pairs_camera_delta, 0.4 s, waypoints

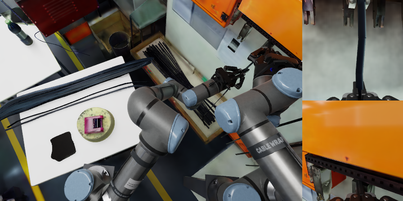R 431 -203 661, 32 -84 43, 95 28 -14, 0. L 449 -143 852, 90 -44 5, 43 84 -34, 7. Camera 1071, -4 -36 -93

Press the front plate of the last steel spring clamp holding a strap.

L: position x=-9 y=+22 z=+35 rotation rx=+0.1 ry=+0.1 rz=+0.0 grip=-6
